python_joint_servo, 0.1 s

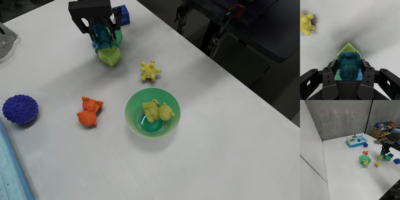R joints -208 -61 115 -144 -90 -86, 533 -137 120, 0 0 -100, 84 -54 0, 46. Camera 713 280 533, -31 -33 -89, -75 66 1
arm.servo_j([-3.639, -1.072, 2.015, -2.515, -1.569, -1.500])
arm.gripper.move(0.046)

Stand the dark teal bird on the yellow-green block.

arm.servo_j([-3.638, -1.057, 2.017, -2.532, -1.569, -1.500])
arm.gripper.move(0.005)
